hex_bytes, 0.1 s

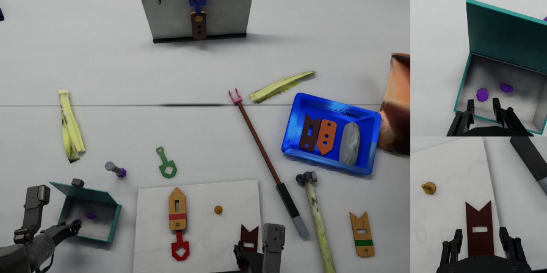R 106 796 -50, 0 88 48, 99 7 -13, 58. L -388 805 6, -6 94 34, 99 0 17, 29. Camera 864, -2 95 30, 100 2 0

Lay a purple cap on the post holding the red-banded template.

7EB7FA8536FD7F375F2F67E57FF8548008008009AE
